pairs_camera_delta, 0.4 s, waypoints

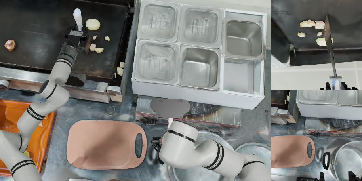R 93 158 929, 1 18 98, 100 4 -2, 54. L -209 -241 1156, 15 -76 64, -99 -14 6, 26. Camera 1329, 0 -42 -91

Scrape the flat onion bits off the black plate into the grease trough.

R: position x=+0 y=+0 z=+0 rotation rx=+0.1 ry=+0.0 rz=+0.0 grip=+1 | L: position x=+28 y=+4 z=-2 rotation rx=+0.1 ry=+0.5 rz=+0.5 grip=-26
